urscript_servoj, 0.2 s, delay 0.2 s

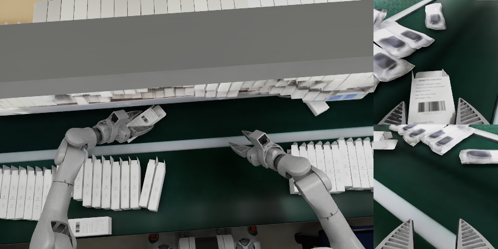R joints -68 -37 4 -143 29 -71 16, 455 -152 86, 58 40 -71, 58 -82 0, 60. L joints 37 54 21 -88 -25 22 -50, 578 212 47, 43 -63 -65, -83 -56 -1, 71. Camera 77 57 1313, 35 -1 -94, -7 -100 -2
servoj([-1.1856, -0.6449, 0.0773, -2.4873, 0.4975, -1.2337, 0.2856]) # right
rq_move(127) # right
servoj([0.6479, 0.9452, 0.3657, -1.5360, -0.4409, 0.3834, -0.8694]) # left
rq_move(105) # left

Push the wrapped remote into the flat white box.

servoj([-1.1868, -0.6556, 0.0785, -2.4835, 0.5107, -1.2287, 0.2746]) # right
rq_move(124) # right
servoj([0.6500, 0.9207, 0.3376, -1.4423, -0.4546, 0.3769, -0.8225]) # left
rq_move(107) # left
